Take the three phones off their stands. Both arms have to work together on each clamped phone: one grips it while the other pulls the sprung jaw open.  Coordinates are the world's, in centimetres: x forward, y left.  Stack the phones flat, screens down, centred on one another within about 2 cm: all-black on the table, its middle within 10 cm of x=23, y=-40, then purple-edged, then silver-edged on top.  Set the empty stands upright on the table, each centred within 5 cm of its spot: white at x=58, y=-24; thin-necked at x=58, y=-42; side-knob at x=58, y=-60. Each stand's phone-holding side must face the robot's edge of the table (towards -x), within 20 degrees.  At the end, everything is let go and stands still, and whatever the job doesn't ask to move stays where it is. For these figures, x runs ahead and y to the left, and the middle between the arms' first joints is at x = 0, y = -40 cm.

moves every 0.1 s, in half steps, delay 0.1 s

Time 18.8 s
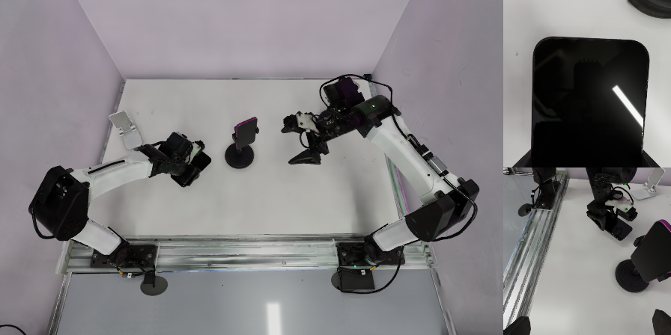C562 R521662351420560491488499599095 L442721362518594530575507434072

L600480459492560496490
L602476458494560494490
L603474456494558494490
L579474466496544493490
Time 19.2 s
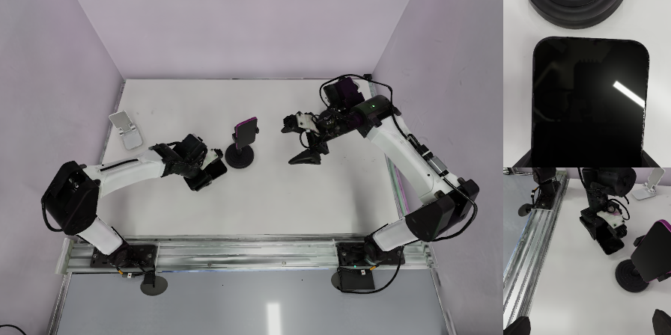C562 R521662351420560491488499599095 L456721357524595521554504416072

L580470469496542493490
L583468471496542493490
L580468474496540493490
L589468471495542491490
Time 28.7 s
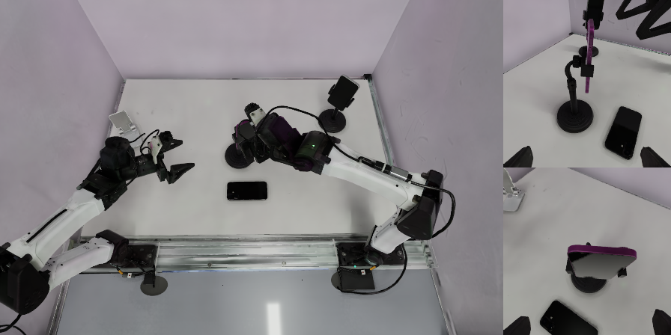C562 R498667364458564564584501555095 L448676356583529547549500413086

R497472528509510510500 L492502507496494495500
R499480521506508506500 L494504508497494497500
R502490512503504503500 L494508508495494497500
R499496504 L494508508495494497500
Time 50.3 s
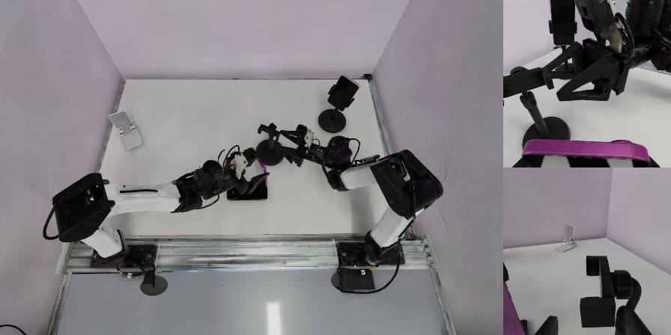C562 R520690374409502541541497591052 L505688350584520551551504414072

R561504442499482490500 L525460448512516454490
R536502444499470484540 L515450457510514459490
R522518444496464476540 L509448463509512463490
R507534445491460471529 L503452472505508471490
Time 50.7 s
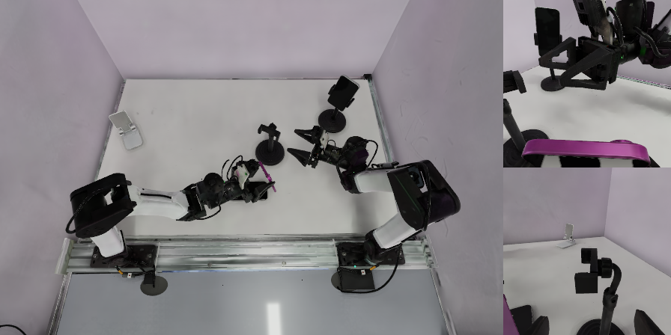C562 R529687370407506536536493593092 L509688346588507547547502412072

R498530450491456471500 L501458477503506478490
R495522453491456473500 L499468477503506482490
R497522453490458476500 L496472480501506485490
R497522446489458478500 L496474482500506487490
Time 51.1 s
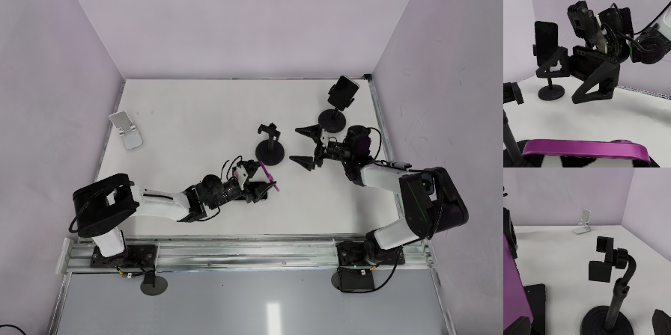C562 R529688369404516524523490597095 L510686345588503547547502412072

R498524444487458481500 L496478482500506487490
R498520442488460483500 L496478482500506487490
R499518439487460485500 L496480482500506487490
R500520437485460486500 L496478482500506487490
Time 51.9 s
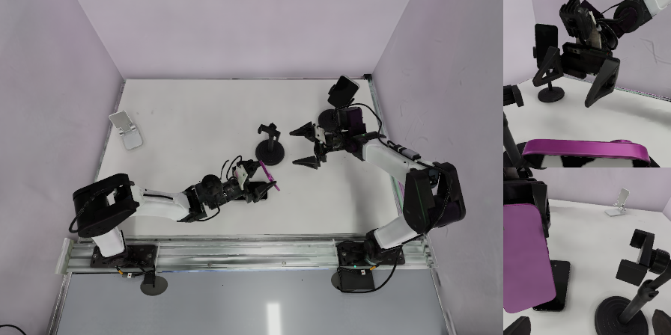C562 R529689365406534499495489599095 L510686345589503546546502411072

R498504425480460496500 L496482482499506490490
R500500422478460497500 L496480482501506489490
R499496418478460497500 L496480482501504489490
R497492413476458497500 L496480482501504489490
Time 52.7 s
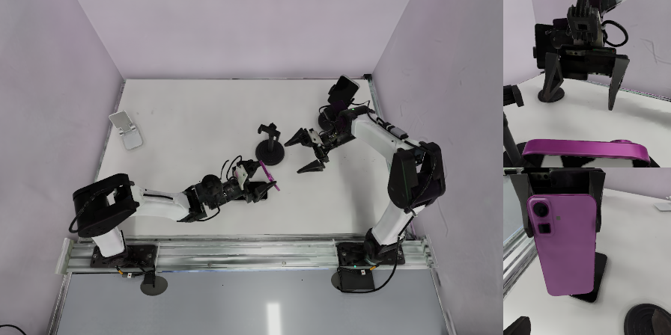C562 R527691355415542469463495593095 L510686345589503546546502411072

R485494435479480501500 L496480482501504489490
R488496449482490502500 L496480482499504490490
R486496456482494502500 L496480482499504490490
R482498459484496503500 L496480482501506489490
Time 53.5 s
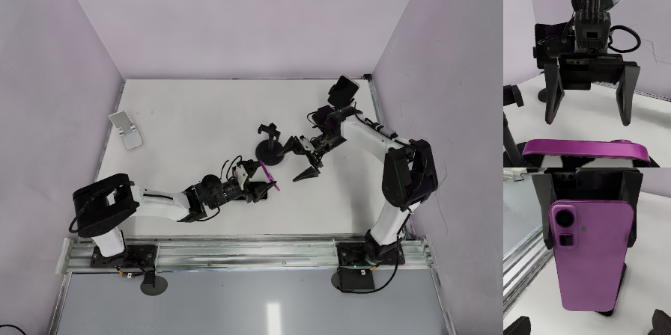C562 R523692350418543461456497590095 L510686345589503546546502411072

R496494461482500502500 L496480482499504490490
R499488465482498504500 L496482482499506490490
R501486464484498503500 L496480482501506489490
R502486461484498503500 L497480484501504489490
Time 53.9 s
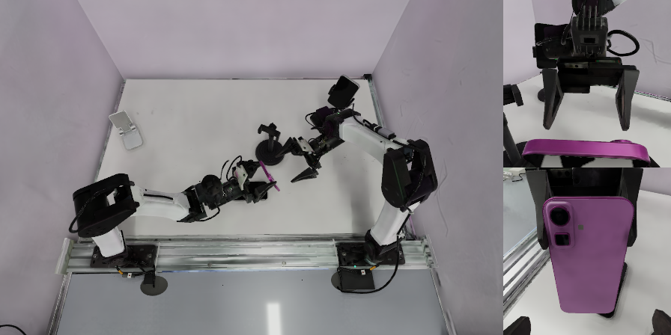C562 R522693350418543461457498590095 L509686345589503546546501411072

R502486461484498503500 L497478484501504489490
R502486461484498503500 L498478486501504489490
R502486461484498503500 L496478487501504489490
R502486461484498503500 L496478487501504489490
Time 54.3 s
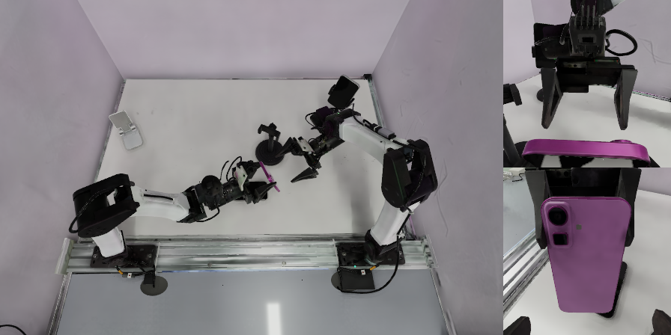C562 R522693349419543461456499590095 L510686345589503546546501411072

R501486466484498503500 L496480487501504489490
R500486475487498504500 L496480489501504489490
R499488485489500504500 L496480489501504489490
R499492490490500503500 L498480488501504491490
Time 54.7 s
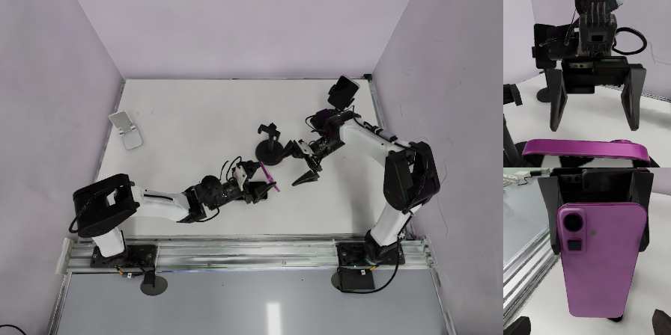C562 R522692346419542459456501590095 L509686344589502546546501411072

R499492492491500505500 L498482488499504492490
R499492492493500504500 L498482488499504492490
R499492492493500504500 L498482488499504492490
R499494492493500504500 L498482488499504492490
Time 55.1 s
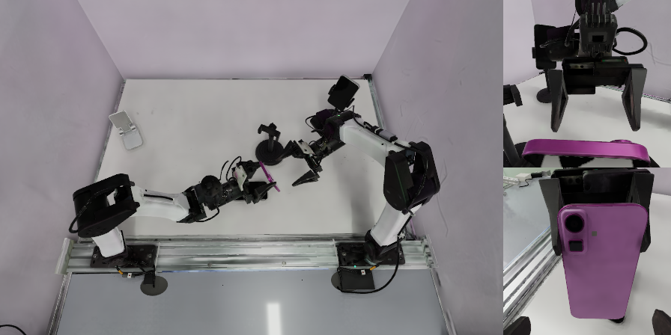C562 R522692346419541459456502590095 L509685344589502546546501411072

R499494492493500504500 L498482488501504491490
R499494492493500504500 L496482489501504491490
R498494494492500502500 L497482490502502493490
R498494494492500502500 L498484492502502493490
R500496494494500502500 L498484492500502494490
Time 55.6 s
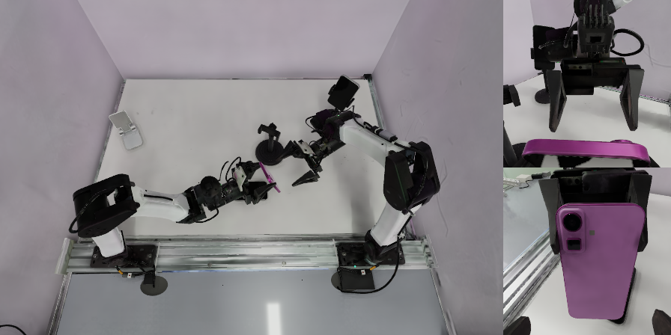C562 R522692346419541459456502590095 L509685344589501545545500411072

R498496494 L498484494
R499496496 L498486494
R499496496 L498486494
R494496496 L498486494
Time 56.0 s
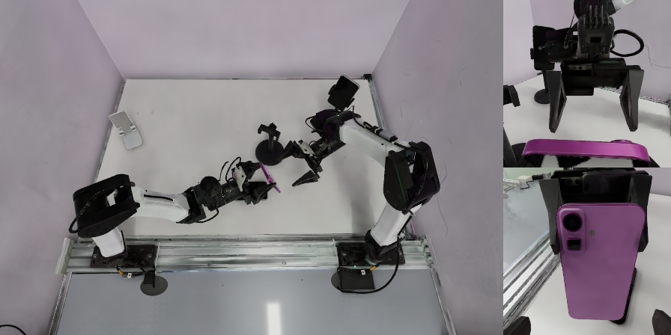C562 R522692346419541459456503590095 L509685344589501545545499411072

R489498493 L498486494
R480500490494502506500 L498486494
R471504488493504511500 L497486497
R461504492494506515500 L497488499
R457500497497506516500 L497488499
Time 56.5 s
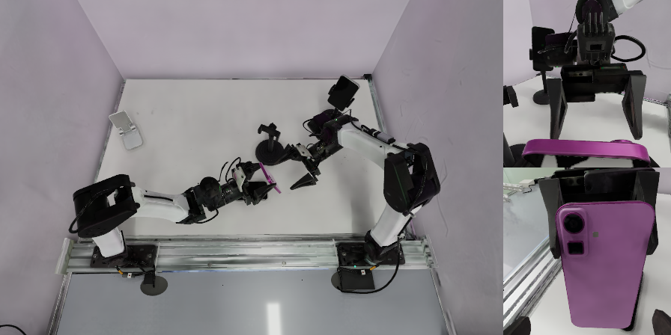C562 R519694342418538457456507590095 L510685343590500544544499410072

R463494504501506515500 L497488499
R466492507502504512500 L497488499
R471494507503504510500 L498488501
R472496503503502510500 L497488499
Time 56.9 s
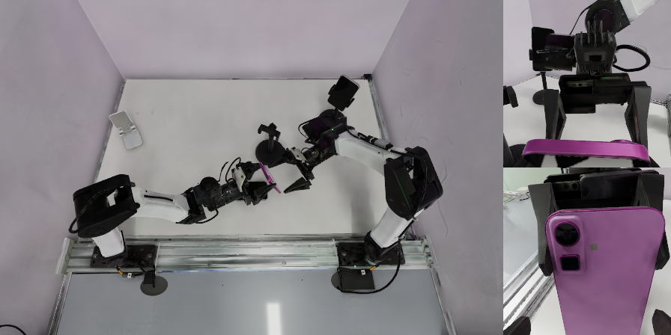C562 R515694341416535458458506590095 L509685343590500544544499410072

R480498502502502508500 L498488501
R482496502502502508500 L498488501
R482496504502500506500 L497488499
R484494503502500506500 L497488499
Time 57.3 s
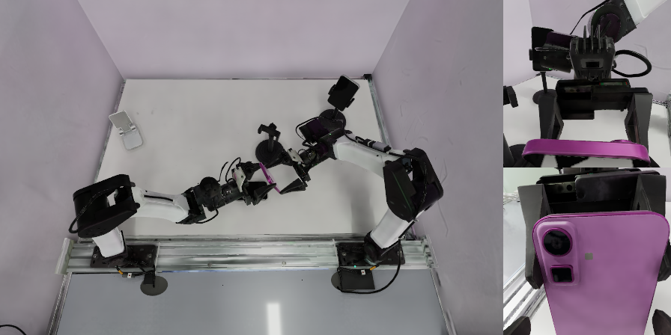C562 R513695341415534459458506591095 L509685343590500544544499410072

R484496501502500506500 L497488499
R484498503504500505500 L498488501
R488498502 L498488501
R489496504504500505500 L498488501
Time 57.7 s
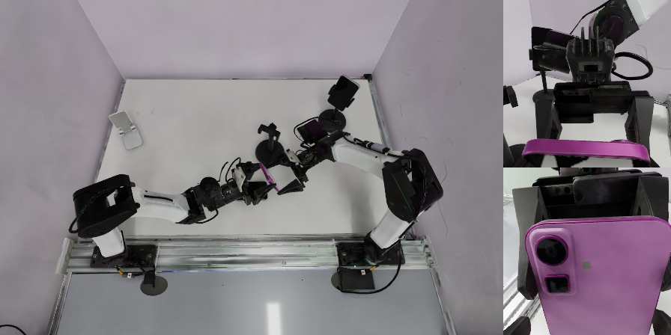C562 R511695340415534459458506591095 L509685343590500544544499410072

R493496504504500505460 L498488501
R495498504503500503460 L498488501
R495496504503500503460 L498490501
R496498501501500504460 L496492506
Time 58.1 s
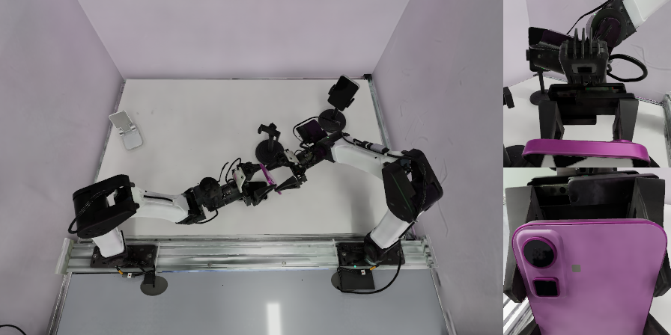C562 R511695340415534459458505591072 L510685342590500543543498410072

R496498501501500504460 L496492506
R496498501501500504460 L497492505
R496498501 L497492505
R497496503 L497492505
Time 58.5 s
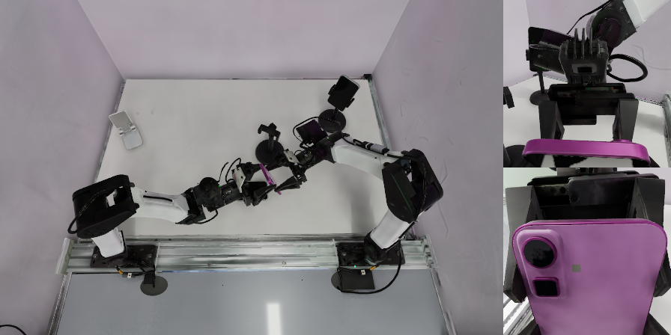C562 R511695340415533459458505591072 L510685342590500543543498410072

R497498503 L497492505
R497498503 L497492505
R497498503 L497492505
R497498503 L497492505
R497498503 L497492505
R497498503 L497492505
L497494505
L497494505
L497494505
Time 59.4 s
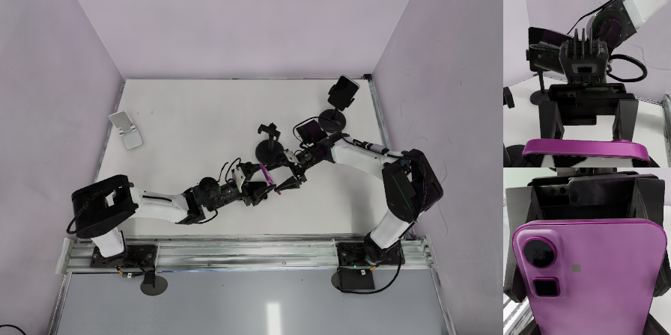C562 R510695340415533459458505591072 L510684342590500543543498410072

L499494504
L499494504
L499494504
L499494504
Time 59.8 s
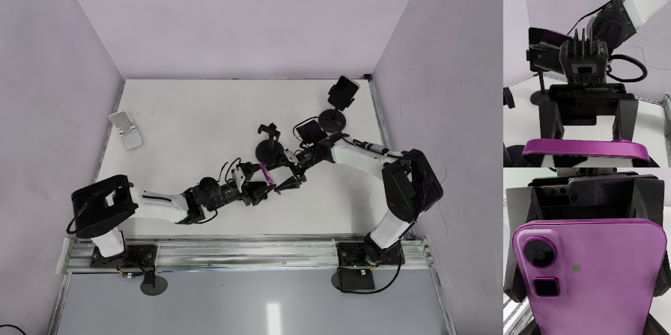C562 R510695340415533459458504591072 L510684342590500543543499410072

L499494504
L499496504
L499496504
L501496502502498499524
L501496502501498497524
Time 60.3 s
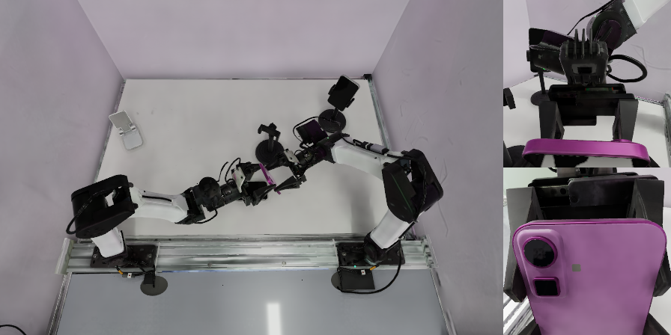C562 R510695341414532459458503591072 L509683342590498544544499410083

L501496502501498497523
L503514501
R503502497 L507538502496502512500
R503502497 L509548501495502516500
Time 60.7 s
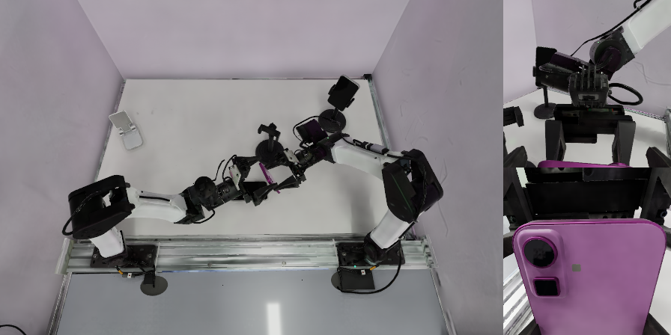C562 R510695341414532460458502591072 L508677343589491545545499411094

R503502497 L509550501493502517500
R503502497 L500550494493502517500
R503502497 L491550490493502517500
R503502497 L468552479493502517500
R503502497 L448560469494502519500
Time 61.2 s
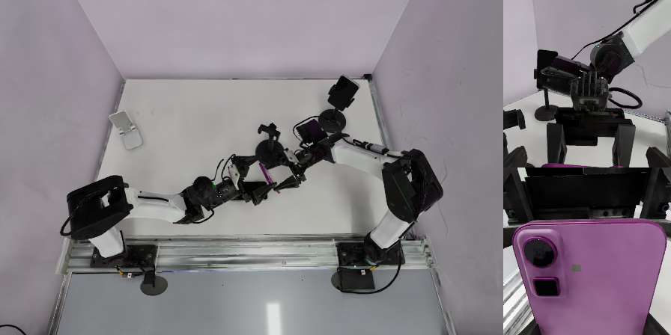C562 R510695341414532460458502591072 L507675342589489545545498411094

L430566466492502521500
L424562466492504521500
L445560474492504521500
R498502501501500497490 L444558497491504524500
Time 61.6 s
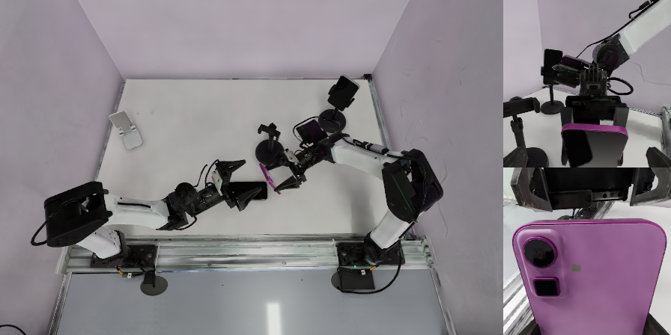C562 R510695340415532459458504591072 L494675337588489546546498411094

R497502503503500495490 L445562518488504529500
R495502504504502492490 L438574529485504537500
R490504508504502488490 L437576533481506540500
R484502509507504483490 L442584529479508545500
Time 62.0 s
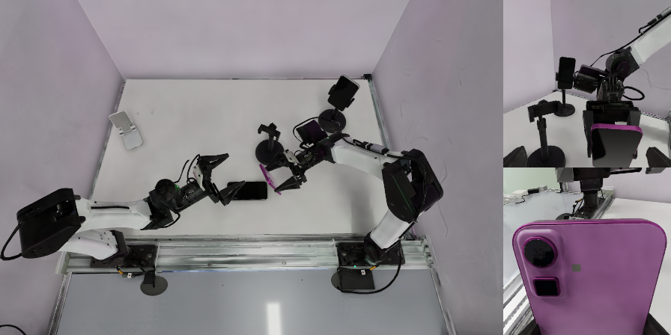C562 R511697340416536460459506591072 L481668343586487550550500413094

R481500513506504481490 L443598531474510549500
R482494514508504485490 L464610518473512547500
R479494520508506480490 L463612514471512547500
R477500520508508474490 L459610516469512548500
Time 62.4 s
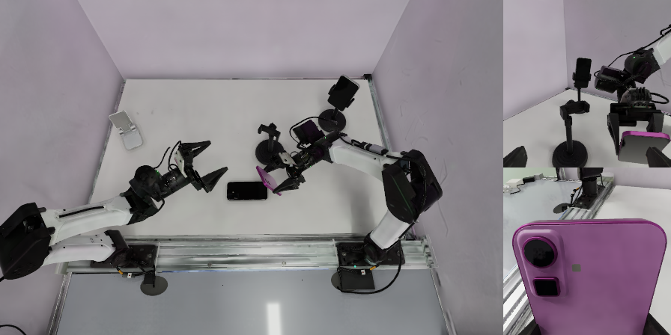C562 R509698340419544462461508592072 L471667350586494552552501414094

R473502521509508470490 L443600525467510547500
R477500520509506476490 L455590517471510539500
R482506521508508472490 L459584511470512537500
R482508523508510468490 L457574510468512536500
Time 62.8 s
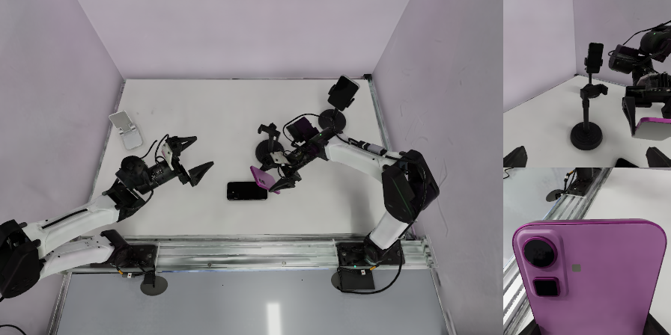C562 R507699341425556465464510593072 L461670354584505554554502416095

R478508524510512465490 L447564513469510535500
R474508523512514458490 L439552512470508531500
R476514525512516454490 L444556504468510530500
R477516526514518447490 L461566496467512528500
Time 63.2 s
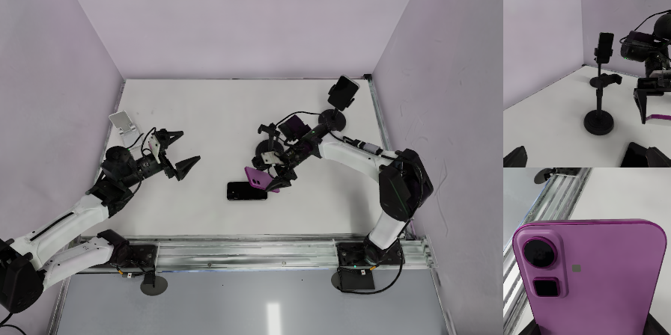C562 R503700343436570469469513594072 L449667359581512557557505418095

R480520528515520444490 L474568492466512524500
R483522526517520442490 L495568485468514519500
R488522527517522442490 L505564484470514516500
R494524525519522441490 L508558487473512513500
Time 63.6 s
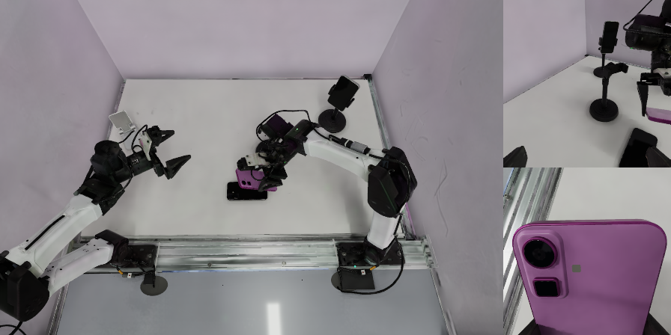C562 R499704344455586477478514597072 L446669358581518555556504417095

R495524525521524443490 L510552491474510511500
R501526523523524442490 L508550491476510510500
R502528520523524442490 L508548493478508509500
R505536522524524446490 L508548493478508509500
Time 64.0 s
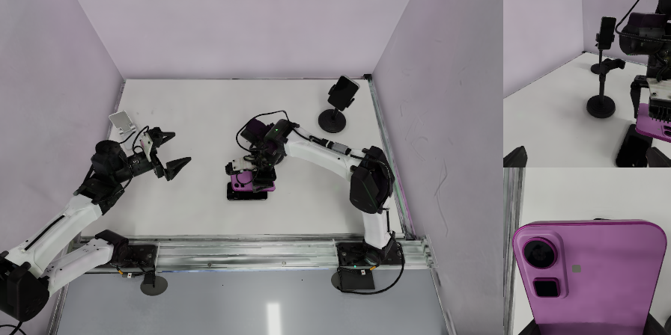C562 R497709345477596486488511599072 L446670358582519555555504417095

R507542521525522448490 L508548493478508509500
R511544520522518459490 L506548494478508509500
R511536520518514471490 L507548496478508509500
R509526520515512482490 L507548496478508509500
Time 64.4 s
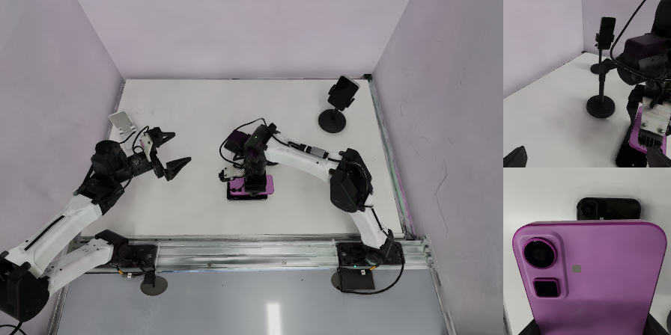C562 R498716344495600492495508600072 L446670358582519555555504417095

R505516522515508489490 L508548493478508509500
R502516518514506491490 L508548493478508509500
R499520515512504492490 L506548494478508509500
R498522513511504494490 L507548496478508509500
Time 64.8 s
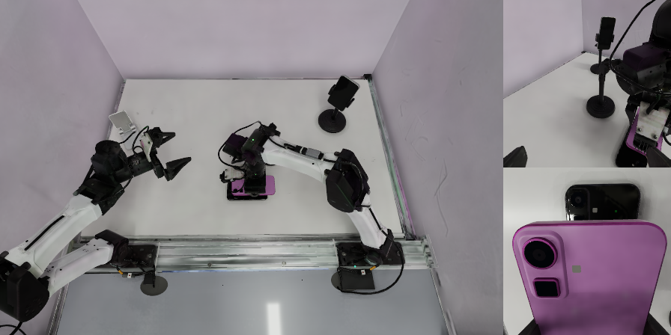C562 R498718345498600494499506600072 L446670358582519555555504417095

R496526514510502497490 L507548496478508509500
R498528513510502497490 L506548494478508509500
R498522513510502497490 L507548496478508509500
R496516514510502497490 L507548496478508509500
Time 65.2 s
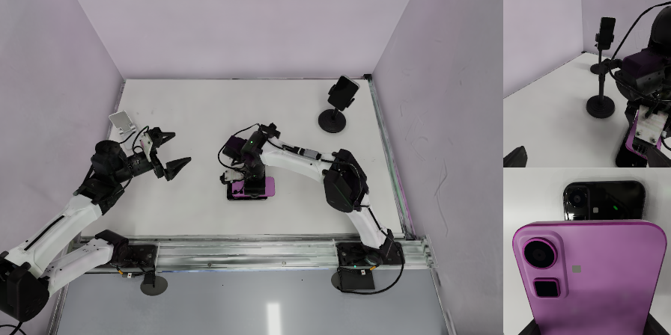C562 R499720345499600494499506600072 L446670358582519555555504417095

R496512514510502497490 L508548493478508509500
R496510514510502497490 L508548493478508509500
R498510513510502497490 L509548495478508509500
R498510513510502497490 L507548496478508509500
R498510513510500497490 L507548496478508509500
R498510513510500497490 L507548496478508509500
